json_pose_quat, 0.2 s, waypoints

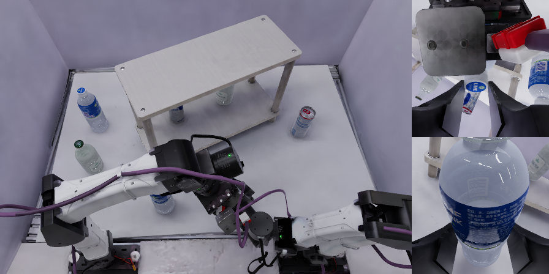R 167 -46 139, 84 55 -6, 52 -76 39, 57. L 139 -7 255, 22 -30 -93, -50 78 -37, 29. Camera -169 14 942, 53 -1 -85, -2 -100 0
{"right": {"position": [0.167, -0.046, 0.139], "rotation": [0.059, -0.640, -0.344, -0.684], "gripper": 0.057}, "left": {"position": [0.139, -0.007, 0.255], "rotation": [0.064, -0.277, 0.942, -0.178], "gripper": 0.029}}

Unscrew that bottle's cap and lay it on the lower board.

{"right": {"rotation": [0.059, -0.639, -0.348, -0.684], "gripper": 0.016}, "left": {"position": [0.139, -0.007, 0.256], "rotation": [0.034, -0.421, 0.887, -0.188], "gripper": 0.000}}
